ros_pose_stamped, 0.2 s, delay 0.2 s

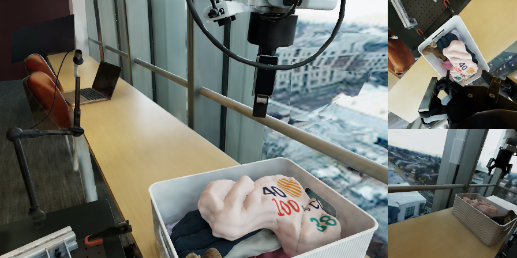R 596 -8 359, -3 5 -100, 58 81 2, 88. Camera 295 -420 527, 35 85 -39, 92 -38 0
pose: {position: {x: 0.5955, y: -0.0081, z: 0.3587}, orientation: {x: -0.306, y: -0.952, z: -0.019, w: 0.023}}
gripper: {position: 0.0878}

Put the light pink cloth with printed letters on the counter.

pose: {position: {x: 0.6213, y: -0.0074, z: 0.3514}, orientation: {x: -0.352, y: -0.936, z: -0.004, w: 0.005}}
